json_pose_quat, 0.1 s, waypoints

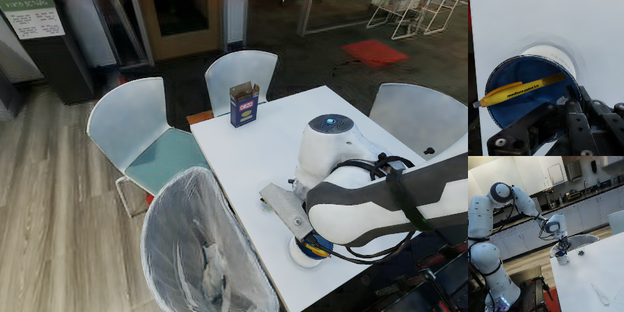R 437 283 74, -13 -1 -99, 99 7 -14, 8. Camera 294 569 662, 58 -30 -76, -44 -90 2
{"arm": {"position": [0.437, 0.283, 0.074], "rotation": [0.044, -0.680, -0.730, 0.051], "gripper": 0.008}}

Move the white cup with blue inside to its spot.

{"arm": {"position": [0.436, 0.282, 0.075], "rotation": [0.047, -0.674, -0.735, 0.051], "gripper": 0.035}}
